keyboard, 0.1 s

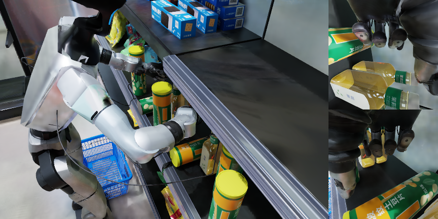R 63 585 623, -16 99 7, -26 2 -96, 62, tips -12 -55 142, -11 -144 140, 8 -81 91, 21 -85 88, 33 -90 77. L 15 534 868, 51 13 -85, 74 46 50, 65, tips -45 74 111, -37 164 107, -15 99 72, 1 101 74, 16 98 65. Camera 710, 0 63 78, 100 0 0

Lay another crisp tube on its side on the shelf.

R> a2 f1 w6 i4 e4 j6 z3
